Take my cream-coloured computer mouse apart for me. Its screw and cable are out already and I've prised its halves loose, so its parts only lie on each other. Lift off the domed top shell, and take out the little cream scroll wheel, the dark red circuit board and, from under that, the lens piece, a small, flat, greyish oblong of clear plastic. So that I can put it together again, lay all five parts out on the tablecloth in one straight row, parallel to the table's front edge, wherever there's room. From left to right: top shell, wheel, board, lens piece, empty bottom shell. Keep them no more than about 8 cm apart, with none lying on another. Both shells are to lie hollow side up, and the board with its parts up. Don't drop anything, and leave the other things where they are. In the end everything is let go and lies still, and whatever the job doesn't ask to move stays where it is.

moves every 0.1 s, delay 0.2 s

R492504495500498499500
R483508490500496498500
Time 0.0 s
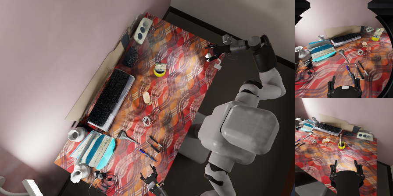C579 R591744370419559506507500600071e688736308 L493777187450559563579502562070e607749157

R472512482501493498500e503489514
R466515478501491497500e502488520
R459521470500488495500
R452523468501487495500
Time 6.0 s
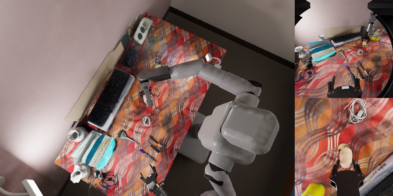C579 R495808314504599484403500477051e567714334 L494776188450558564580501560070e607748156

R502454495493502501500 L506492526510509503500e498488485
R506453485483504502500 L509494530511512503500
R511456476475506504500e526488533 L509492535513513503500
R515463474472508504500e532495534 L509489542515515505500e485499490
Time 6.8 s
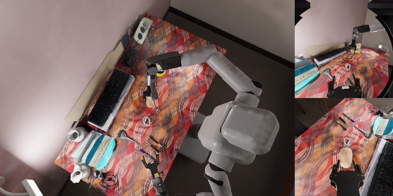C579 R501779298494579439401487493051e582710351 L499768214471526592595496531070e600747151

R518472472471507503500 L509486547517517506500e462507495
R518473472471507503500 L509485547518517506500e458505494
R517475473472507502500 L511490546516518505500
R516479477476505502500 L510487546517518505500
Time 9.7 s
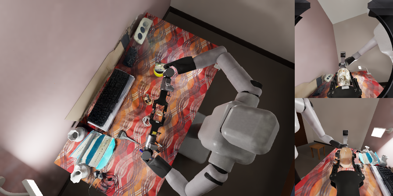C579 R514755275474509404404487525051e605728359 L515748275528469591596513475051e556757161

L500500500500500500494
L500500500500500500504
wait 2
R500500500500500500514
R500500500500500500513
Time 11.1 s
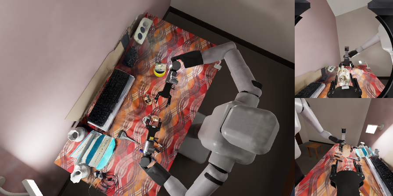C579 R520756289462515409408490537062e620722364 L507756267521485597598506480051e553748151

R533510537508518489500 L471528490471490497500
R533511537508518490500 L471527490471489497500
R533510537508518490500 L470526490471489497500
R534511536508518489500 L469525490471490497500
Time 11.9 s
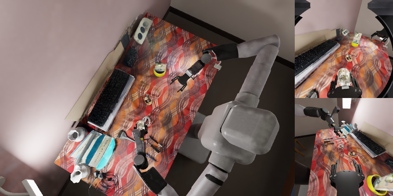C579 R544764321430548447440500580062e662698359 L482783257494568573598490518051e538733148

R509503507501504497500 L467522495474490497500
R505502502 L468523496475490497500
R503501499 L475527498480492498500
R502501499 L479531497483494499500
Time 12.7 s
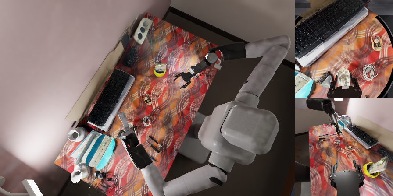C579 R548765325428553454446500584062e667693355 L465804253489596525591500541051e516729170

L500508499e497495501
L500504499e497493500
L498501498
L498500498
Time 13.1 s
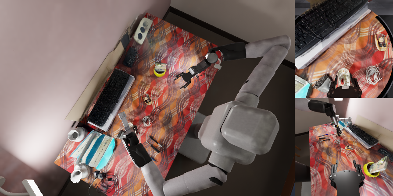C579 R548765325429553454446500584062e667693355 L465809253489596524591500541051e516730171

L498500498
L498501498
hold
hold
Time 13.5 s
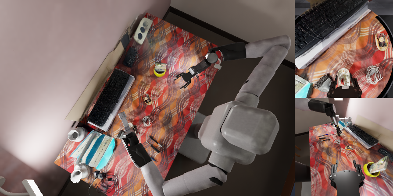C579 R548765325429553454446501584063e667693355 L464809253489597524591500541051e515729171

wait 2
L500500499500500500514
L500500500500500500509
L500493500500500500506
L501487501
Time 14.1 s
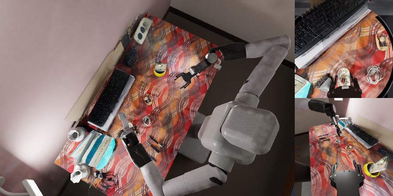C579 R548765325429553454446501584063e667693355 L464809252489597523591500542060e515728171

L500475503e494484496
L500467503e493479496
L506470517499509501500
L516478533499517501500
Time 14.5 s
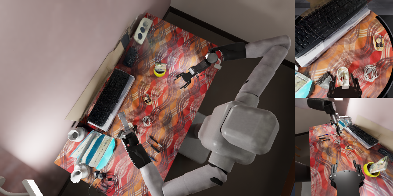C579 R548765325429553454446501584063e667693355 L464802252490597523591500542060e513724172

L526489547498523500500
L527495551498525501500
L527497552497525501500
L527497551497525501500
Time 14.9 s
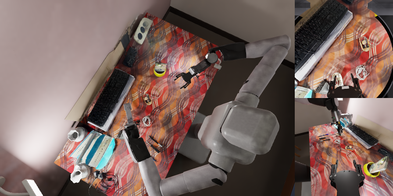C579 R548765325429553454446500584063e667693355 L473797268496597523599501514060e508717181

L527497552497526501500
L527498551497526500500
L525498549497524501500
L524498547498523501500
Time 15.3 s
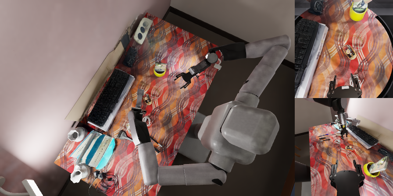C579 R548765325429553454446500584063e667693355 L485797289504598519597500477060e504711200

L521500540498519500500
L517501533498516501500
L511506521499510501500
L507509513499506500500
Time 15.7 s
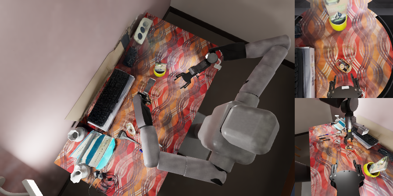C579 R548765325429553454446500584063e667693355 L493797305508599514587500451060e506708218

L503507504
L503503501
hold
hold
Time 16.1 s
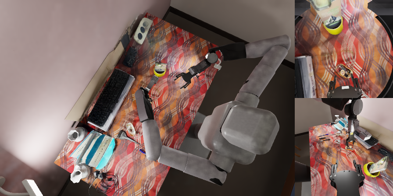C579 R548765325429553454446500584063e667693355 L494800308508599513585500447060e507708224

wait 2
L501502501499499501469
L501503501498498501469
L500504502498498501480
L498504501498498502495
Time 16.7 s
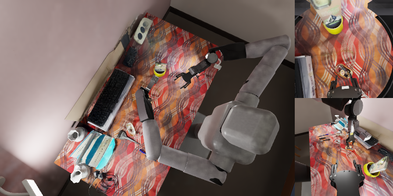C579 R548765325429553454446500584063e667693355 L495800308508599512585500447042e508708224

L499503501
L500503501498499501500
L499503501498498501500
L499504501498498501500
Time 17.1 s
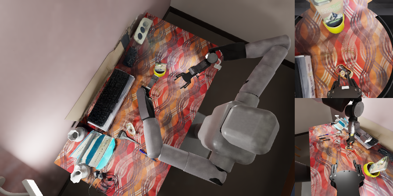C579 R548765325429553454446500584063e667693355 L494802308506599510586500449029e509709227

L499504501498498501500
L499504501497498501500
L500503500
L500503500
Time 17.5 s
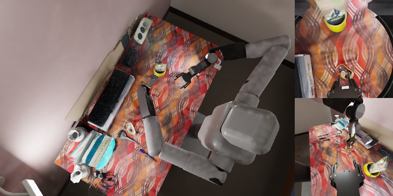C579 R548765325429553454446500584063e667693355 L494803309504600507588500452029e510710229

L499503500499499501500
L499504501
L499504501
L499504500499499501500
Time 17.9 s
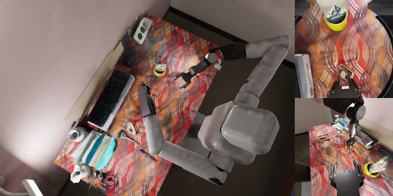C579 R548765325429553454446500584063e667693355 L494804309503600505588500452029e511710231

L499504501
L500504501
L500504500
L500503500
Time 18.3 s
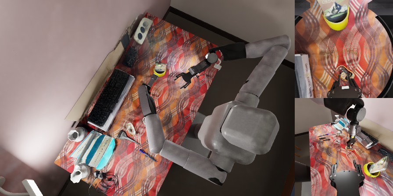C579 R548765325429553454446500584063e667693355 L494806309503600504588500453029e511711232

L500503501
L499504501
L499503501
L499502500
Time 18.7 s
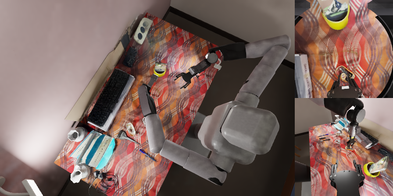C579 R548765325429553454446500584063e667693355 L494807309503600504588500453029e512712232

L500502500e500506498
L500503500e501507498
L502503501
hold
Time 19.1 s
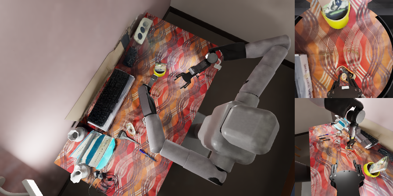C579 R548765325429553454446500584063e667693355 L494808309502600504588500453029e512713232

hold
hold
hold
hold
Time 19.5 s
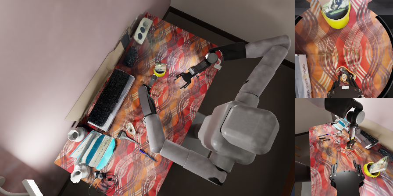C579 R548765325429553454446500584063e667693355 L494809309502600504588500453029e512714232

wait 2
L501500500500500500495
L501500500500500500495
L500500500500500500492
L500500500500500500492
L500500500500500500492
L500500500500500500492
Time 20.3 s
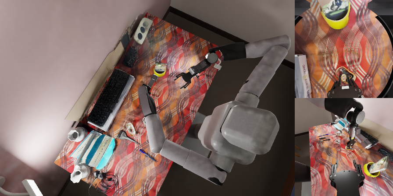C579 R548765325429553454446500584063e667693355 L494809309502600505588500453022e512714232

L500500500500500500495
L500500500500500500495
L500500500500500500506
hold
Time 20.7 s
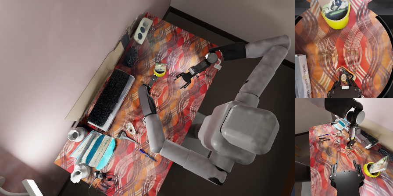C579 R548765325429553454446500584063e667693355 L494809309502600505588500453021e512714232

hold
hold
L500489500
L500477499
L492473487
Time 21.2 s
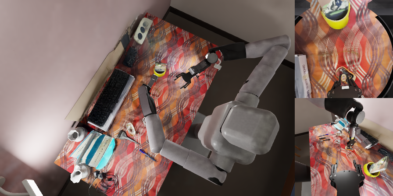C579 R548765325429553454446500584063e667693355 L494808309503600504588500453021e512713231

L486477474501499500500
L478489456
L475497447501498500500
L472503442501497500500
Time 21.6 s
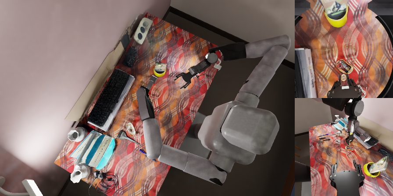C579 R548765325429553454446500584063e667693355 L490800299503600505589500454021e507708220

L473503442
L474504445500498500500
L475505447500497500500e500503456
L482515460e502510470
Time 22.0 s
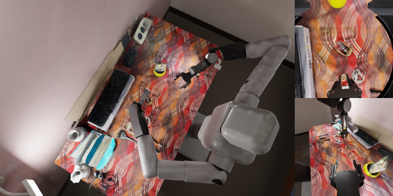C579 R548765325429553454446500584063e667693355 L479801277503600506590500456021e503707202

L490525474
L496524488
L498520494
L500511499
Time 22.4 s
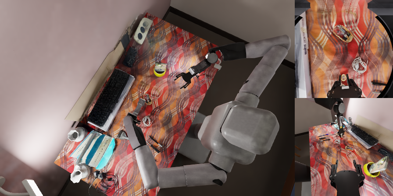C579 R548765325429553454446500584063e667693355 L474807266503600506591500458021e504709193

L501504499
hold
hold
L499500500500500500523
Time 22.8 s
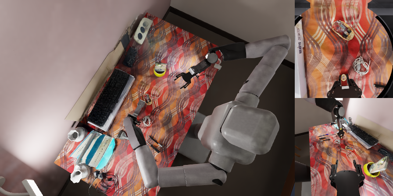C579 R548765325429553454446500584063e667693355 L474811265503600506591500458021e504711193

L499500500500500500523
L499494500500500500516
L500487500
L500476502500499500500
